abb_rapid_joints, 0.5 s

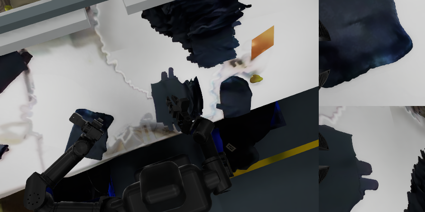R joints 11 -11 -4 -139 -58 61 -39, 447 -195 88, 82 9 -57, -8 -96 -27, 22. L joints 70 114 58 -127 161 -10 69, 434 257 112, 28 6 -96, 57 -82 11, 41. Camera 194 -37 1432, 17 -6 -98, -33 -94 0
T_ROB_R: MoveAbsJ [10.9,-11.1,-3.9,-138.9,-57.9,61.3,-38.9], vmax, fine, tool0;
T_ROB_R: g_MoveTo 22.2;
T_ROB_L: MoveAbsJ [69.8,113.9,57.9,-127.0,161.0,-10.3,68.5], vmax, fine, tool0;
T_ROB_L: g_MoveTo 41.2;

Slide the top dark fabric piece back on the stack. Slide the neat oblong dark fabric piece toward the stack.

T_ROB_R: MoveAbsJ [2.9,-12.1,-3.3,-133.6,-74.0,67.4,-55.4], vmax, fine, tool0;
T_ROB_R: g_MoveTo 22.3;
T_ROB_L: MoveAbsJ [72.9,121.6,60.2,-120.2,168.2,-15.1,68.5], vmax, fine, tool0;
T_ROB_L: g_MoveTo 36.1;
